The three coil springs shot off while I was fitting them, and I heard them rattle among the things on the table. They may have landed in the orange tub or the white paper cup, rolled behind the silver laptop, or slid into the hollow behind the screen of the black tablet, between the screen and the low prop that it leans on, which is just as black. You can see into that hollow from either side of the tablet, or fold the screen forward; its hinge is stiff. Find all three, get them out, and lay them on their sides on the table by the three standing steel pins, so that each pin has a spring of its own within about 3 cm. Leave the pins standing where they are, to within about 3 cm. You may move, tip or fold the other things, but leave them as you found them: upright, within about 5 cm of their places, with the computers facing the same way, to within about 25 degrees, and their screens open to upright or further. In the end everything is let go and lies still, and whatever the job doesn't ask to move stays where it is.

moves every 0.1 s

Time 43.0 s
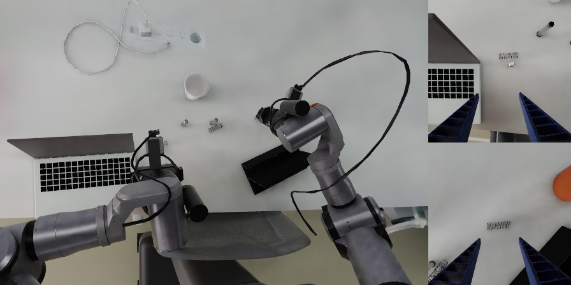C575 R598714297514594531591500460062e622649224 L506701258495593537599500512064e447629217

hold
hold
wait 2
R500506501
R500512502500499500500
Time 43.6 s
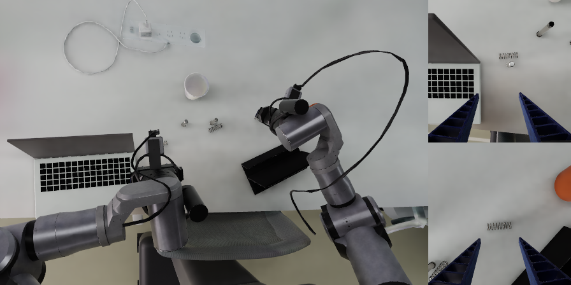C575 R598714297513594531591500459062e622649224 L506701258495593537599500512064e447629217

R501522503500498499500
R502529504500497499500
R503528504
R504524505
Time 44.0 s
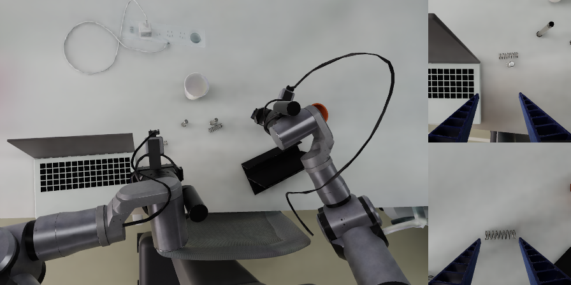C575 R598725300513594532593500462062e619650224 L506701258495593537599500512064e447629217

R503515504
R502509502
R501504502500500500480
R500501501500499500480
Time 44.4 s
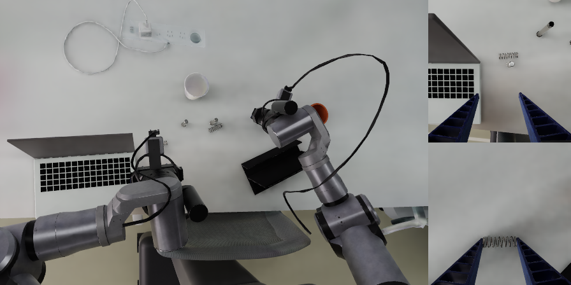C575 R599729300513594531593500462049e618650225 L506701258495593537599500512064e447629217

R500500501500499500488
hold
hold
hold
R500487499
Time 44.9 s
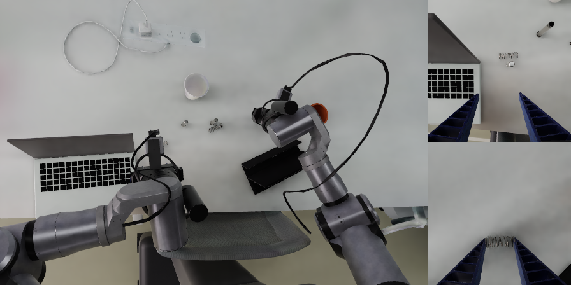C575 R599728300513594531593500463044e618649225 L506701258495593537599500512064e447629217

R499474499
R499468500
R499469499
R499480501
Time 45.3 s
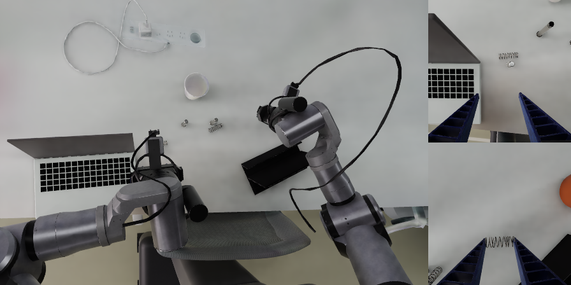C575 R598717300513594531593500463044e621648225 L506701258495593537599500512064e447629217

R499493502
hold
hold
R495499497501497500500
R488498494503493500500
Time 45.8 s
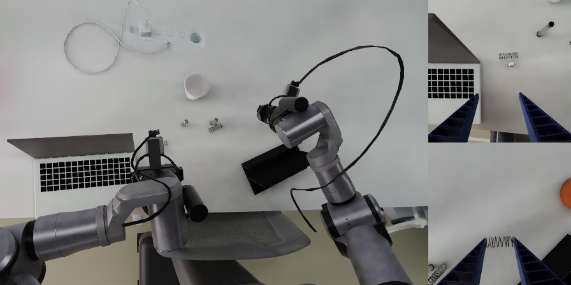C575 R597715300512594533594501465044e622649224 L506701258495593537599500512064e447629217

R478498489504487500500
R471498486505483500500
R468497486505481500500
R468497485505481500500
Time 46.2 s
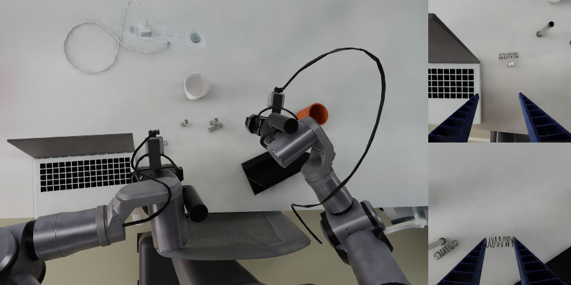C575 R585714295503591541599502489044e623652220 L506701258495593537599500512064e447629217

R468497486506482501500
R468498485506482501500
R469497485505481500500
R468497485505481500500
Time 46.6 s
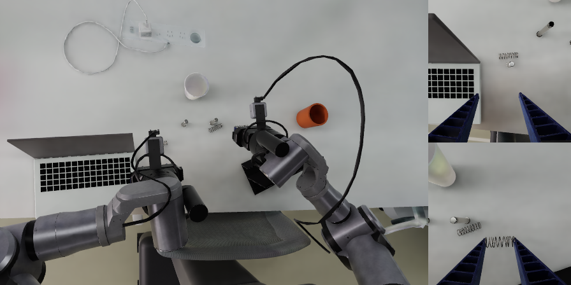C575 R572713290491588547599502515044e625654216 L506701258495593537599500512064e447629217

R467497485505482501500
R466499485505482500500
R465501489505482500500
R463503492504483501500e490504498
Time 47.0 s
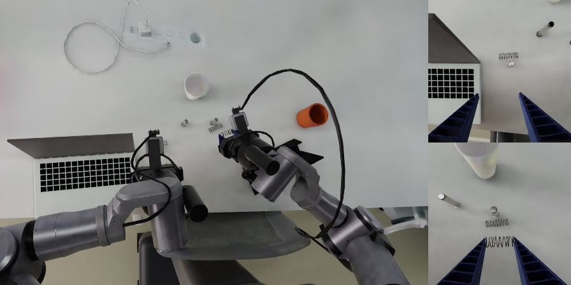C575 R558713285478584549591501540044e624654215 L506701258495593537599500512064e447629217

R472503495503488501500e489504499
R474507499501491500500
R470511502500491499500
R464511504501490500500
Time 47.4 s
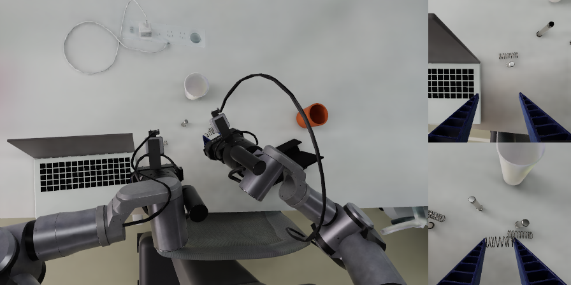C575 R546715285470583547584500554044e618655217 L506701258495593537599500512064e447629217

R479508502500494500500
R481511504500495500500
R474515507500493500500
R474515506500493500500
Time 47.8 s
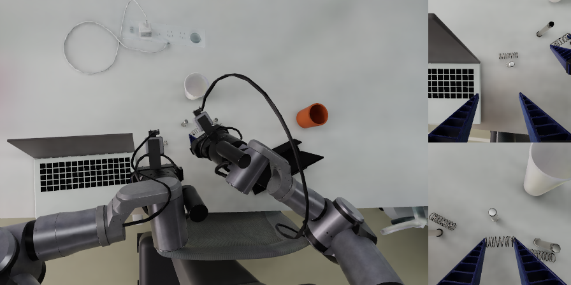C575 R536720287465583544579500561044e611654220 L506701258495593537599500512064e447629217

R485518508500497499500
R490523509e486493510
R495519505e493493510
R500511503
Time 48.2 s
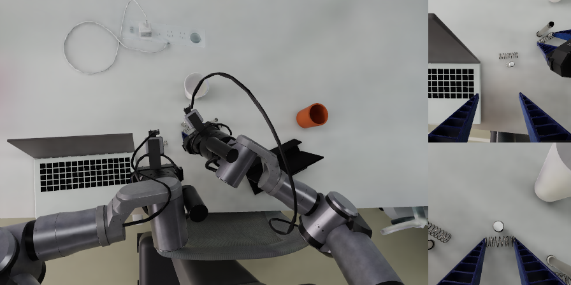C575 R532727290465583544578500563044e606652224 L506701258495593537599500512064e447629217

R500505501500500500512
R500502500500500500512
R498500499500499500508
hold
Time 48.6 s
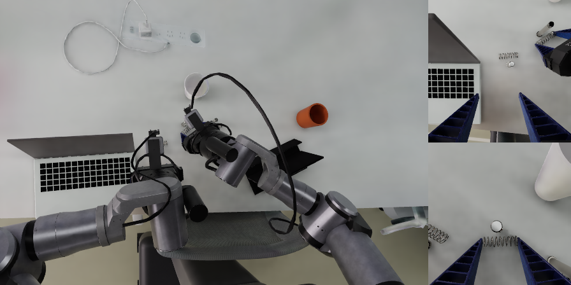C575 R532728290465583544578500563056e606652224 L506701258495593537599500512064e447629217

hold
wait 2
R503485497
R505470494
R506462493
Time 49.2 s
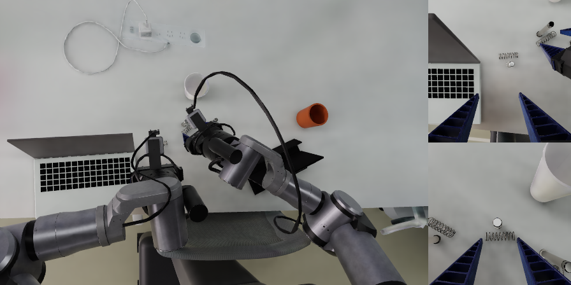C575 R533721288466583543578499563056e609651225 L506701258495593537599500512064e447629217

R505462491
R503478495
R500492498
Re503497503
